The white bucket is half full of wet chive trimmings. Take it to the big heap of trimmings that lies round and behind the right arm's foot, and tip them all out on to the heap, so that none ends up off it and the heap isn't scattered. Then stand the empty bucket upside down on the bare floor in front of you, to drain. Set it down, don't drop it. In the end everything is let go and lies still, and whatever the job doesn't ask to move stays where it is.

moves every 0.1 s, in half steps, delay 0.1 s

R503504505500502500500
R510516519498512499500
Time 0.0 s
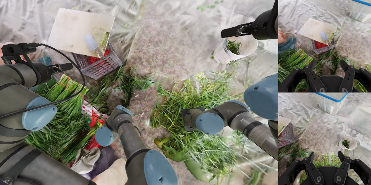C580 R576613320495588547599499513087 L394614293491588547599501516087

R523532541498524499500
R538552560496538499500
R552568574496548499500
R568586583497560497500
R584602586500566494500
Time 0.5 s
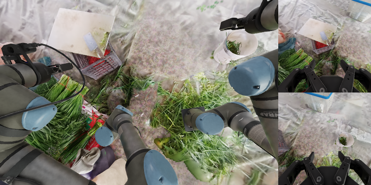C580 R583623332507589545599498487087 L394614293491588547599501516087

R601616582501572496500
R613626574502576494500
R623634562507580492500
R632640546509582489500
R639642529511580488500
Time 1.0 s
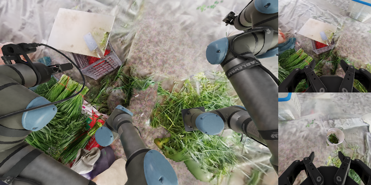C580 R608651349536587534575495433087 L394614293491588547599501516087

R641640509512578486500
R637636492513572485500
R630628478516568485500
R620616466517560483500
R608602459517554483500
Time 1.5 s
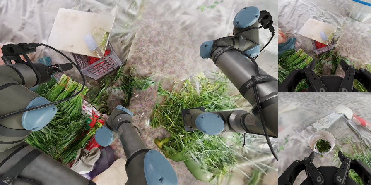C580 R639682349560579514524499403087 L394614293491588547599501516087

R590588454513546485500
R574570458511538488500
R553552467509528489500
R533530478507516492500
R514514491503506497500
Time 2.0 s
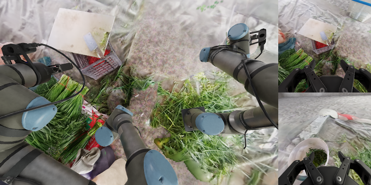C580 R657699340570571501493508401087 L394614293491588547599501516087

R504502498
hold
hold
hold
R503512500500500500460
R506524500500500500460
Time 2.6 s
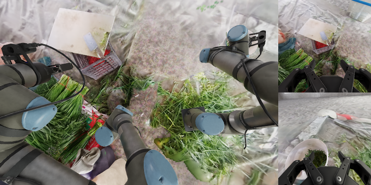C580 R658700340571570501492509401087 L394614293491588547599501516087

R507534498500500500460
R507534498500500500471
R507534498500500500487
R507532498500500500494
R507526498
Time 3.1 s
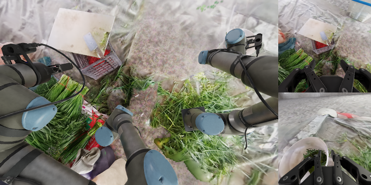C580 R659707340571570501492509401040 L394614293491588547599501516087

R506526500
R506530500
R507534498
R507532498
R507532498
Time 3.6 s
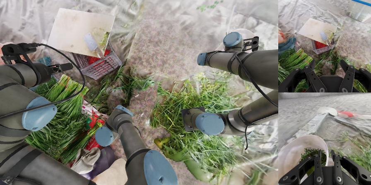C580 R661713340571570501492509401040 L394614293491588547599501516087

R507532498
R506528500
R504516498500500500460
R500506500500500500460
R500500500500500500461
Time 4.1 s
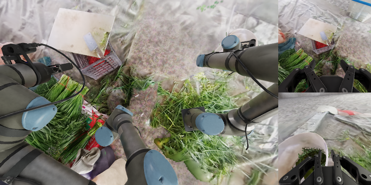C580 R662719340571570501492509401031 L394614293491588547599501516087

R498500499500500500478
R500500500500500500492
R500498500500500500492
R500498500500500500492
hold
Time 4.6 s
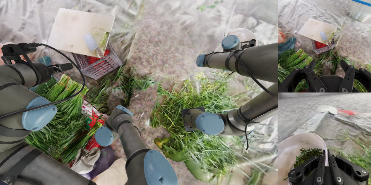C580 R662719339571571500492509401009 L394614293491588547599501516087

hold
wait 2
R500488500
R500476500
R500468500
R500466500
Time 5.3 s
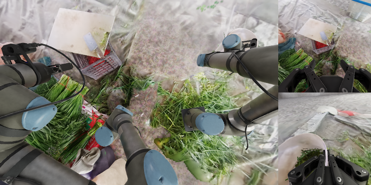C580 R662716339571571501492509401009 L394614293491588547599501516087

R500466503
R500466503
R500466503
R500466500
R499466502
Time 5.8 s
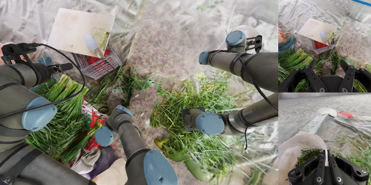C580 R662708339571571501492509401009 L394614293491588547599501516087

R499468502
R500478503
R500490503
hold
hold
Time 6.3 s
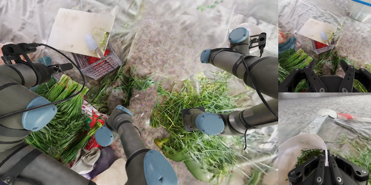C580 R662704339571571501492509401009 L394614293491588547599501516087

hold
R505498497500502500492
R519492487500508500492
R539484470502516501492
R560472452503526503492
R576464431503534505492
R590452412503544505492
R597444391505550504492
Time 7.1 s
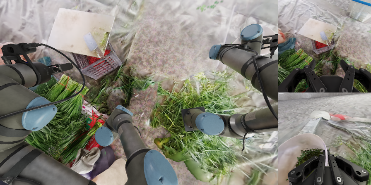C580 R673699329568572489474510404009 L394614293491588547599501516087

R600434370506556502492
R599426347507560504492
R594414325507566504492
R582408306506568502492
R565400291504570501492
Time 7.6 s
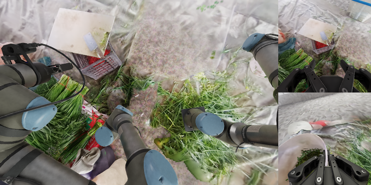C580 R696682296554575463433512427009 L394614293491588547599501516087

R544396279504572501492
R524390272504574498492
R498390268503574497492
R475390274501572498492
R452392281501570498492
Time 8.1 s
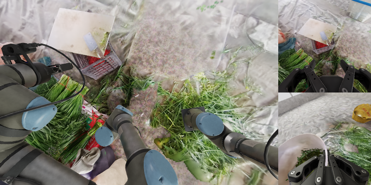C580 R702658244526576440404514476009 L394614293491588547599501516087

R434394296500566497492
R419400313498562496492
R411410335497556497492
R409420357498550499492
R413432384498544499492
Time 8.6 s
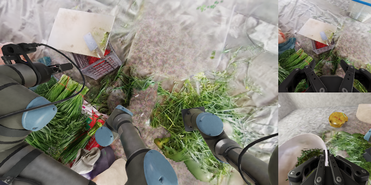C580 R686635201495575434404515525009 L394614293491588547599501516087

R424444410498536499492
R440460435498526499492
R463476463498514499492
R483490486498506499492
R495496496
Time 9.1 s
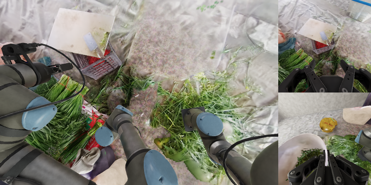C580 R672625184481575436412517545009 L394614293491588547599501516087

hold
hold
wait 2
R495506496502502504492
R482522487505508512492
R463544476512514523492
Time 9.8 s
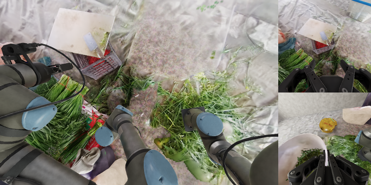C580 R670625183479575437413514547009 L394614293491588547599501516087

R439566463519522533492
R419584456527530542492
R401594456537538548492
R387598462546544551492
R376600474557552550492
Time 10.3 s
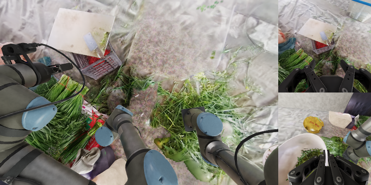C580 R654641175446574460425480563009 L394614293491588547599501516087

R374596489563560547492
R382588501571566541492
R394576511574572530492
R410568517576578519492
R432558520574584509492
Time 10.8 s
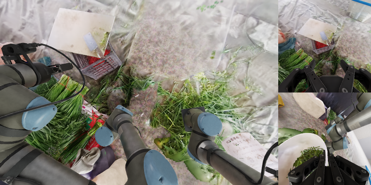C580 R628661173423555532474427563009 L394614293491588547599501516087

R451550516571586501492
R472542508563588494492
R486538495555586489492
R496536483546582487492
R500534473539576486492
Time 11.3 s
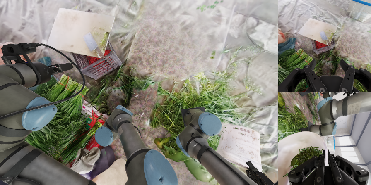C580 R619671175469523592502403525008 L394614293491588547599501516087

R501530469530568487492
R499526467522558487492
R498520475515542492492
R499514483510526495492
R500506494504510498492
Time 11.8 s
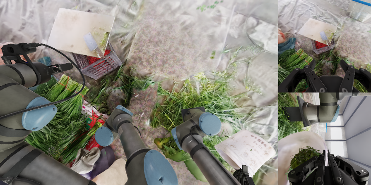C580 R619677168516505599498400505008 L394614293491588547599501516087

hold
hold
hold
hold
hold
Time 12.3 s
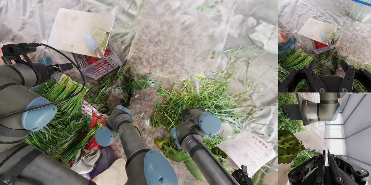C580 R619678167519504598498400504008 L394614293491588547599501516087

hold
hold
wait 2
R491504498504506490492
R480508496506512481492
R471510493508516475492
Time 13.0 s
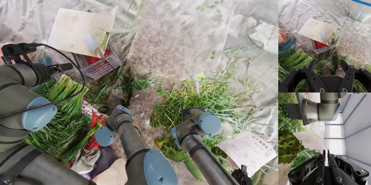C580 R618678167521502598495400503008 L394614293491588547599501516087

R471510493507514474492
R473512495504514477492
R473514495501514480492
R473516498499514483492
R479514497499510486492
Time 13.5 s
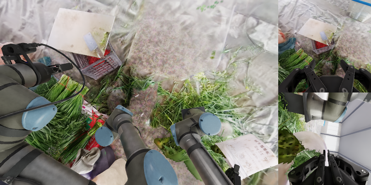C580 R612681166531494595477403501008 L394614293491588547599501516087

R477514499499510486492
R477516499498512485492
R473518500499512483492
R475518502496512483492
R473516506495514482492
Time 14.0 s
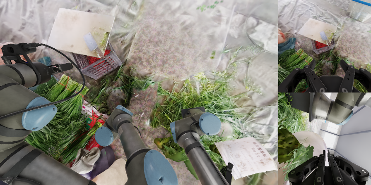C580 R607684166539491592465406505009 L394614293491588547599501516087

R476514506493514483492
R478512507492514482492
R476512509490514481492
R483508507492510488492
R485508505494512489492
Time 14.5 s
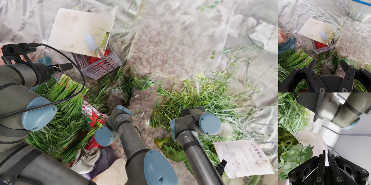C580 R602687168547490588453413515009 L394614293491588547599501516087

R483510507492512488492
R479512509492514485492
R482512508493512486492
R483510507493510486492
R483512507493510486492
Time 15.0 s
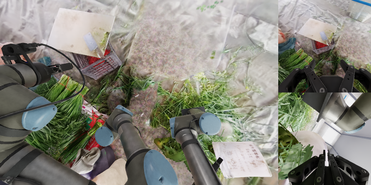C580 R598690170554489584447419524009 L394614293491588547599501516087

R485510505495508488492
R486510504496506489492
R489510504495506490492
R488510505495506490492
R488510505495508490492
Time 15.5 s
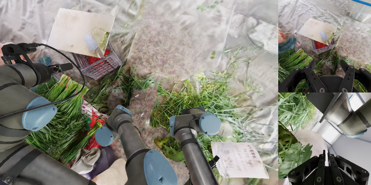C580 R595692171557488581441425530009 L394614293491588547599501516087

R488510505495508490492
R489510504497506492492
R489510504497506492492
R489510501498504490492
R487510502498504490492
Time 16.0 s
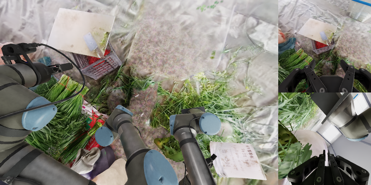C580 R593694172561486578438431536009 L394614293491588547599501516087

R489510501498502490492
R489510501497504492492
R489510501498504490492
R489510501498504490492
R489510501498504490492
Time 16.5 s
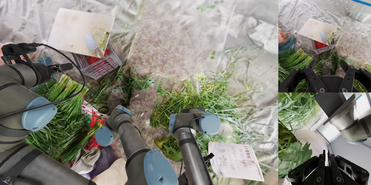C580 R590696172562483577434436539009 L394614293491588547599501516087

R489510501497504492492
R487512499498504490492
R487512499499502489492
R486512498502502489492
R486512501501502490492
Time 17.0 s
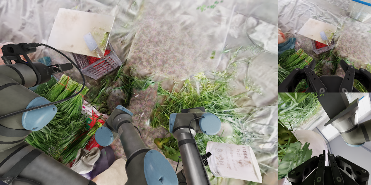C580 R588699172562478575430442541009 L394614293491588547599501516087

R486512498501504490492
R487512499499504489492
R491496498499502492492
R494480500
R497468500
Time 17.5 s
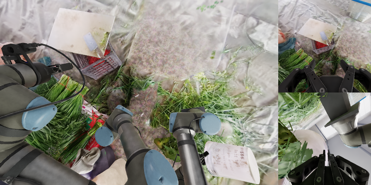C580 R586700172562474574427447543009 L394614293491588547599501516087

R497474500
R498474499
R498472499
R500466500
R499466502
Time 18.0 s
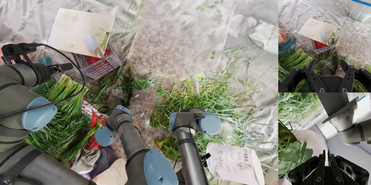C580 R586694172562473574427447543009 L394614293491588547599501516087

R499466502
R500478500
R498490499
hold
hold
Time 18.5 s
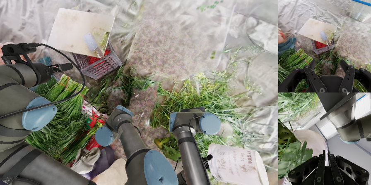C580 R585689172562474574427447543009 L394614293491588547599501516087

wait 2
R498510496501500498492
R501522493504500495492
R501532490505502494492
R500522494
R497520497501500496492
R494524498501500493492
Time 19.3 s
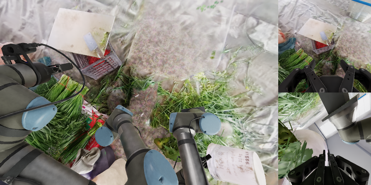C580 R585693171562470573425449542009 L394614293491588547599501516087

R491532498501500493492
R491524498504500493491
R489516498504500493491
R490510496504500490491
R490510496502500491491
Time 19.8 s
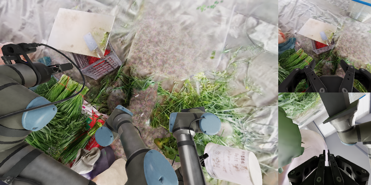C580 R583698170560465572422452541009 L394614293491588547599501516087

R491510498502500491491
R491512498504500493491
R491512498502500491491
R490512496502500491491
R489506498502500491491
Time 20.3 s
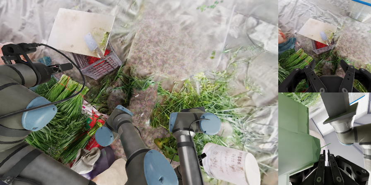C580 R581700169557460572419457541009 L394614293491588547599501516087

R489502498504500490491
R489500498504500490491
R490502496504500490491
R490502496504500490491
R491502498504500490491
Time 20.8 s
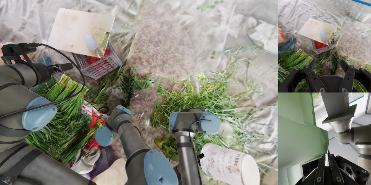C580 R579700168554454571416463540009 L394614293491588547599501516087

R493488499504500493491
R497476500
R500468500
R502468501
R502468501
